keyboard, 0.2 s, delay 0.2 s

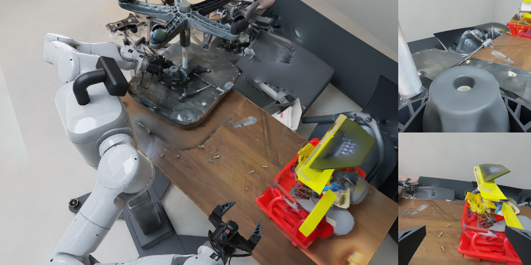R 142 884 265, 60 29 74, 78 -2 -63, 90. L -100 1076 1024, 93 37 -6, -7 0 -100, 61. Camera 1216, 0 84 54, 100 0 0

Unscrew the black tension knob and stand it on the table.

R> x1 L> r1 w3 q9 x3
